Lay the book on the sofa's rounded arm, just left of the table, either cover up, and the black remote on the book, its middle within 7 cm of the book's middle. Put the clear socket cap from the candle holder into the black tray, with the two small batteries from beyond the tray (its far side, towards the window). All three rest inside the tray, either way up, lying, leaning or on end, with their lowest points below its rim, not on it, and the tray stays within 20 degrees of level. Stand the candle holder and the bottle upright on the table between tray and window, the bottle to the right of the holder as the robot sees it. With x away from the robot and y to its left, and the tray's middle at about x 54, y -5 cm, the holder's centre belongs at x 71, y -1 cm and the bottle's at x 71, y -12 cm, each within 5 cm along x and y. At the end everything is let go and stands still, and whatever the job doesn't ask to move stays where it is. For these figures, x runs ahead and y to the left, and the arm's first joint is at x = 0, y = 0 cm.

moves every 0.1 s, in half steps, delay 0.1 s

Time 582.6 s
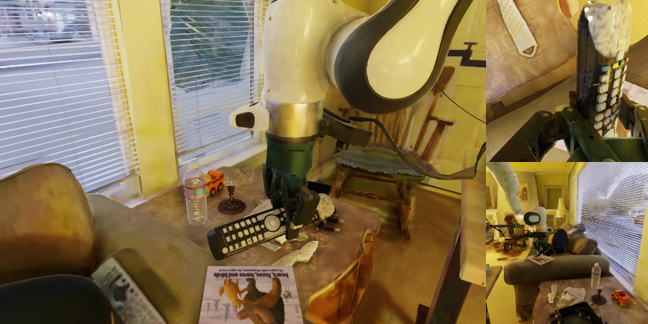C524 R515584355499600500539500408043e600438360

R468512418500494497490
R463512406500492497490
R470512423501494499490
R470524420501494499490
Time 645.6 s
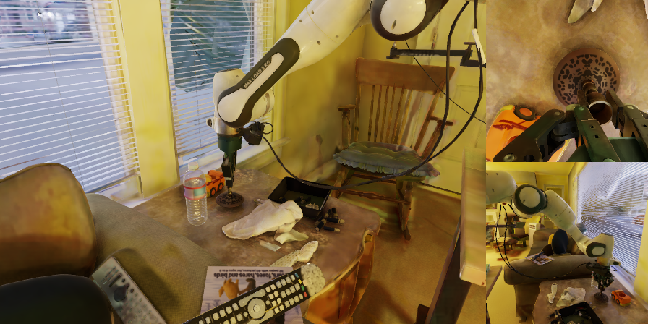C524 R488618473498600500487500401026e577494419

R515474489
R514480491
R511482491
R508484491
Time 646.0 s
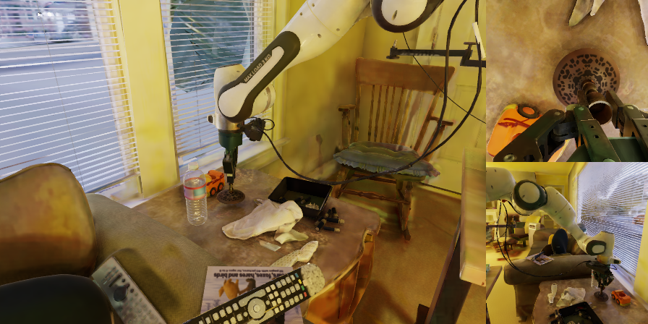C524 R489616472499600500486500401026e577490419

R504488493
R504494496
hold
R501504501
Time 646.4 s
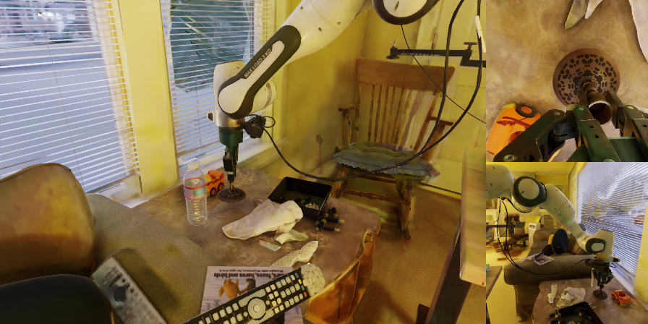C524 R489614471500600499486499401026e577488418

R500504503
R499502504
R499502504
R496502504
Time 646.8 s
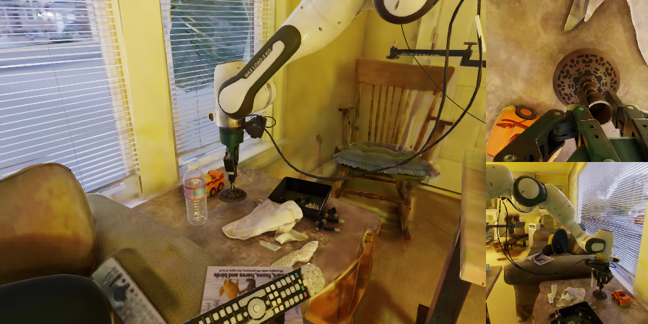C524 R490614471500600499486499401026e577487418

R496502502
R494502500
R494502500
R496502502
R495502503
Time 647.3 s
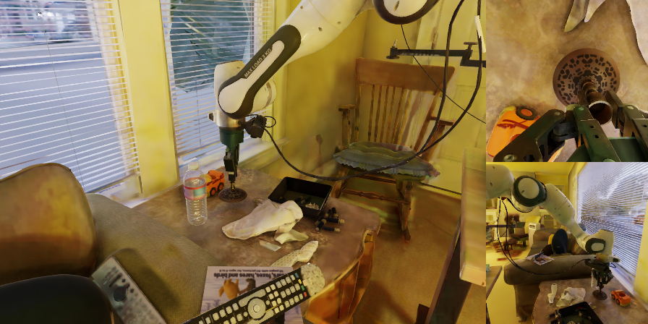C524 R490614471500600499486499401026e577487418

R496504504
R497504503
R497506503
R499506501
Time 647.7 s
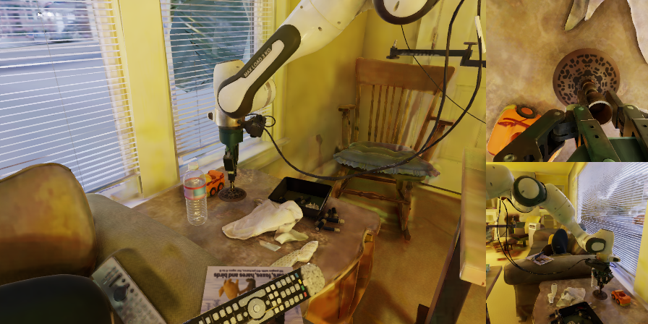C524 R490614471500600499486499401026e577488418

R517504523
R537502543
R553500563
R565498571
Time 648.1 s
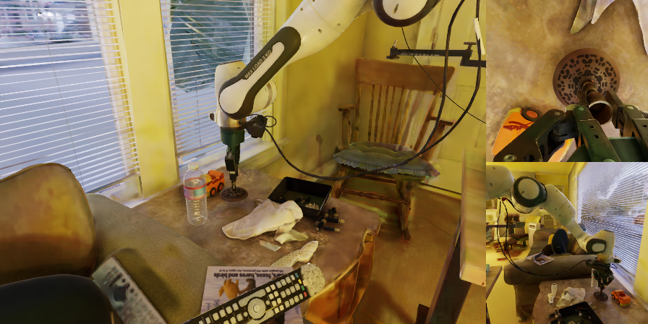C524 R492615476501600500486500401026e578488420

R560496559
R552506546
R540510530
R531512519
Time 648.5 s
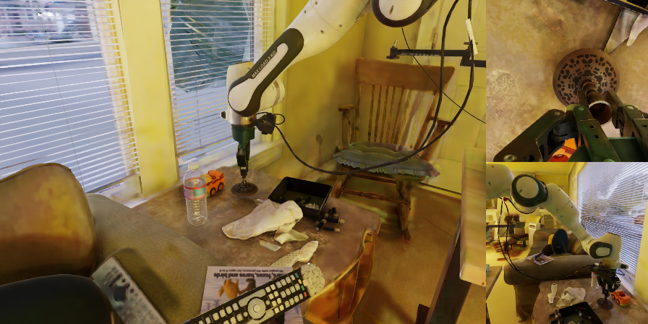C524 R501617486502600499485500401026e580488424

R519520509
R511524502
R506526500
R501522499
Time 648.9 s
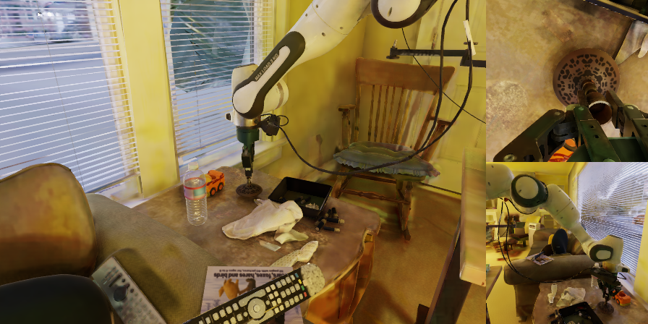C524 R504619487503600499486499401026e580489426

R499520499502498507490
R494518500502498507490
R493516499500500506490
R492516501
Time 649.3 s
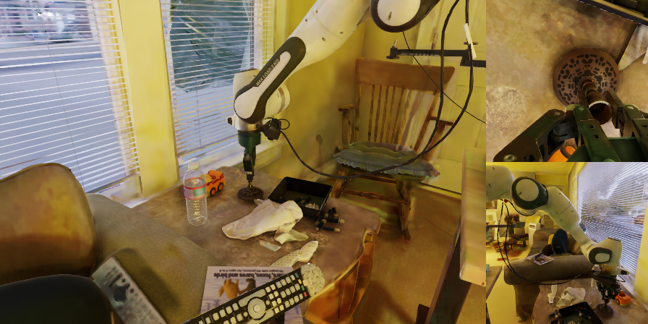C524 R505622487503600500486500401026e580491426

R489518501500500506490
R489514501500500506490
R490510502500500506490
R492506501500500506490
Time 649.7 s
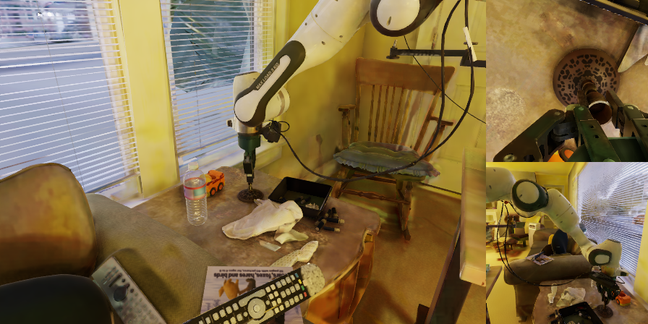C524 R504624487503600500486500401026e580492426

R494506500
R494506500500500506524
R494506500500500506524
R494504500500500506524
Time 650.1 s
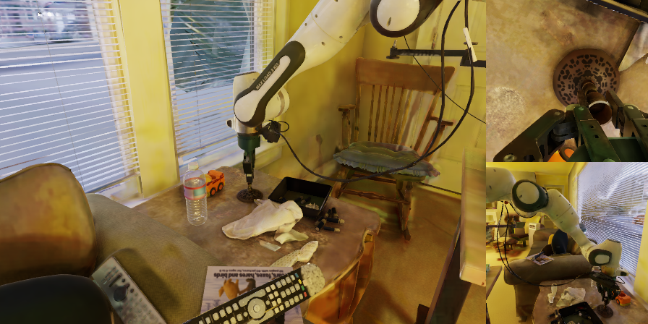C524 R504624487502600500486500401034e580493426

R499504499499500504517
R501504499500500503508
R504502498
R504500498
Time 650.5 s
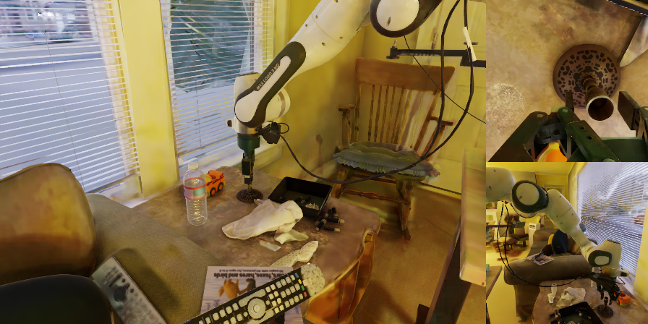C524 R503625487499600500486500401050e581493426

R505498497
R505498497
R504496498
R503496497
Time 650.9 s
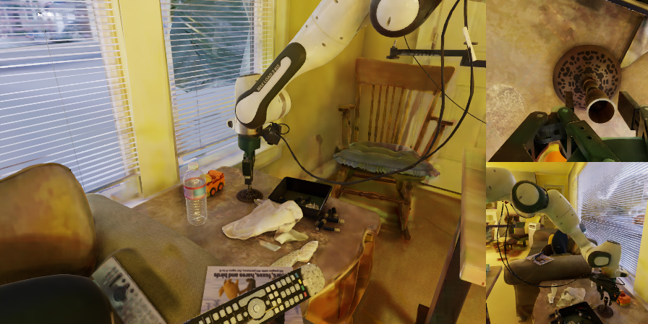C524 R503625487499600500486500401050e581493427

R501494499
R501494499
R501494499
R501494499
R501494499
R501496499
hold
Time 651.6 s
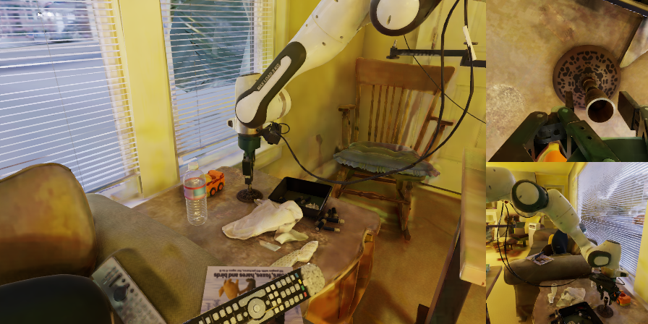C524 R503624487499600500486500401050e581492426

hold
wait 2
R501476501
R501450501
R499408499
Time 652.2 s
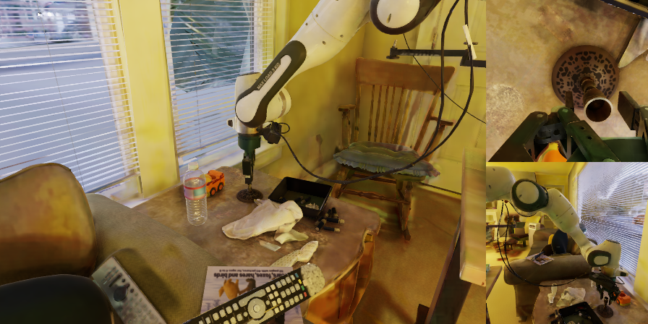C524 R503623487499600500486500401050e581489426

R500376494
R488362474500504503500
R482360454500508503500
R472370432501512508500
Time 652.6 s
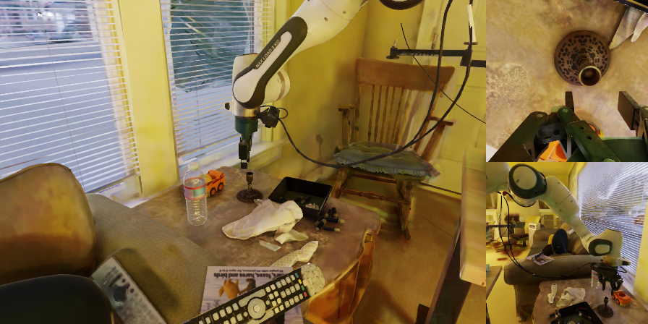C524 R498605486495600501486501401050e581477423

R462384419502518510500
R451398411502522513500
R441408413502524515500
R437428423502522515500
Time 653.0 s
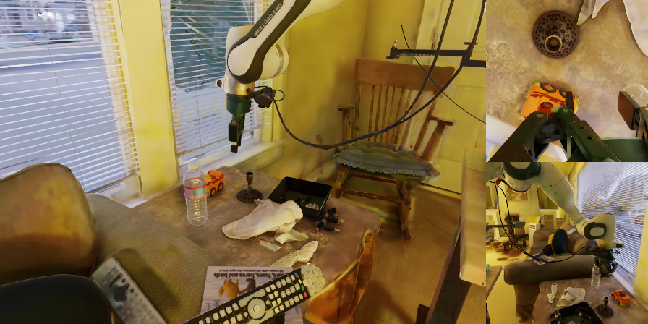C524 R489586471489599503480501402050e582463415

R437446436502520513500
R437460447501518511500
R431476455502518510506
R421484457502516510506
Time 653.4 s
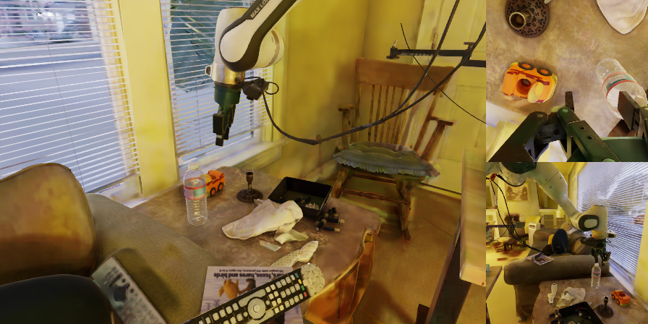C524 R481580462485599504476501403052e581459409

R411490459501514508505e476542484
R407500463501512508500e472558489
R412512473502510507500
R424524481502510504500
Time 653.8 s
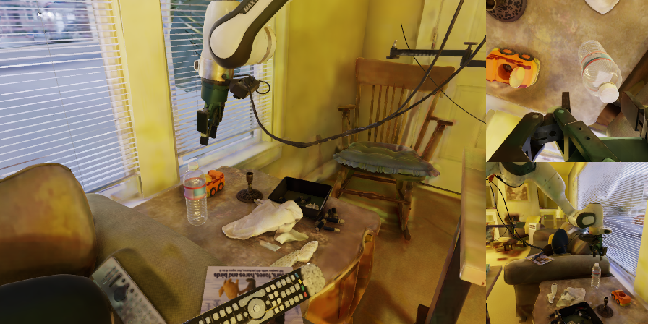C524 R471577453481598505472499404057e580461406

R434526487501508501500
R447524493501508499500
R460528500501506499500
R470530503501506499500
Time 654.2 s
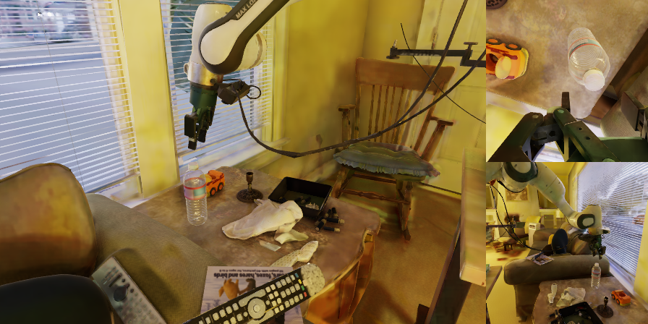C524 R465579450480598506471500404057e577466405

R479532506501506499500
R482532505501506499500
R480532504500506500500
R479530503500506500500
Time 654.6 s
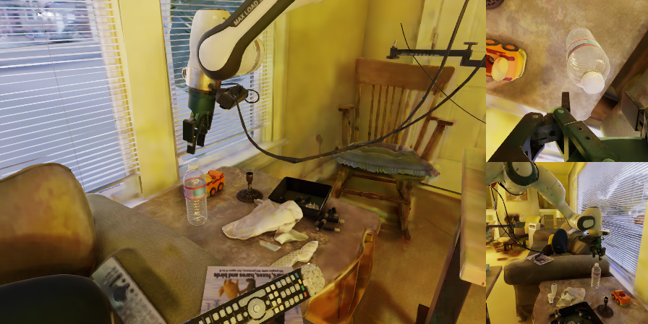C524 R465582450481598506471500404057e577468405

R478530504501506501500
R476524503501506501500
R475518504501506501500
R476514506501506501500
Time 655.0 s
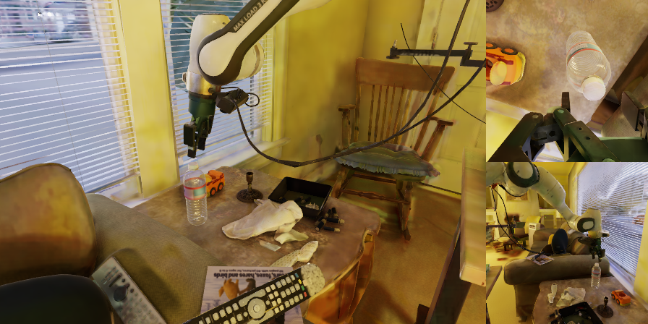C524 R466584449481598506471500404057e576470405

R476512506501506501500
R478512507501506501500
R478512507501506501500
R481510507
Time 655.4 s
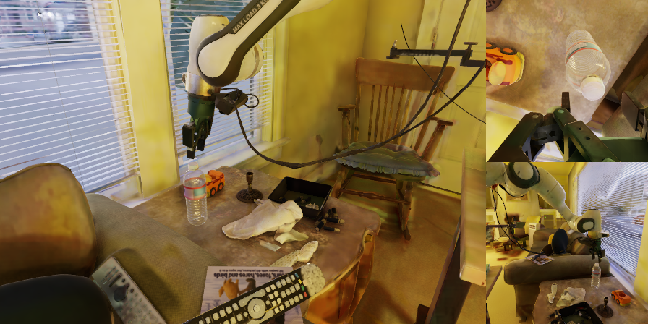C524 R465586449481598506470500405057e576471405

R481502507
R482492508
R488484508
R495486506
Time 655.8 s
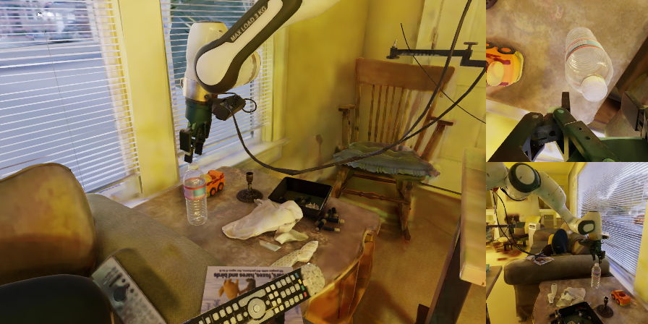C524 R462587450480598507468500405057e575474405

R500490503
R506496500
R507500498
R505500497
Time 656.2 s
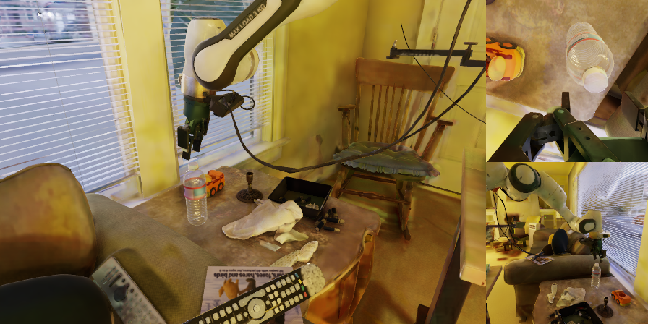C524 R462586451481598507468500405057e575474405

R505500497
R505500497
R505500497
R505500497
R504500498
R503498497
R503498497
R501496499
R501496499
R501496499
R501496499
R500514494
R499530492
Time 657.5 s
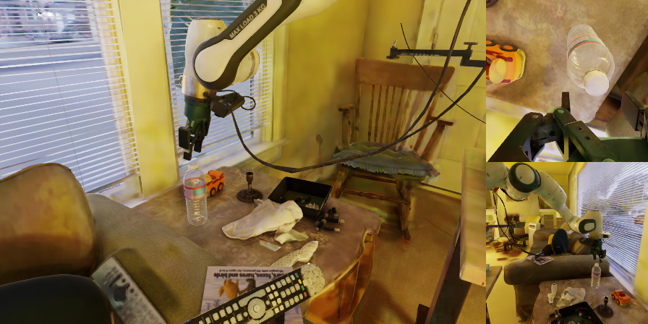C524 R463586451481598507468500405057e575474405

R499542492
R497548495
R492546501
R489544504
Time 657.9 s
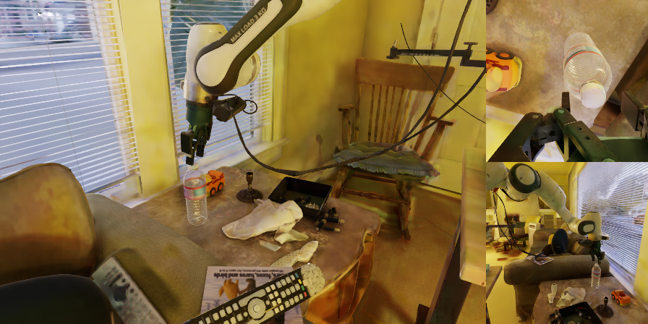C524 R465590449483598506468500405057e575475405

R486538504503498505500
R485532505502498507500
R482524505502498507500
R483520507
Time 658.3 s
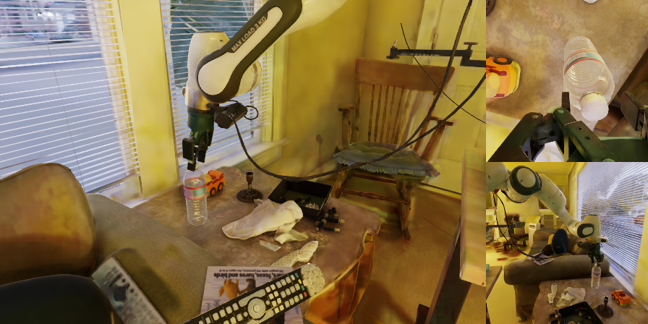C524 R465594448483598506468500405057e574477405

R483516507
R483514507
R485514508
R485514508
R486514507502498504460
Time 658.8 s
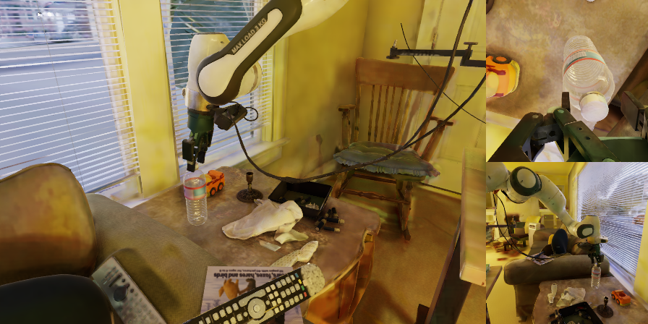C524 R465594448481598506468500405057e574477405

R488512505500498503460
R489506504499500501460
R490500502499500501460
R492498501499500501466
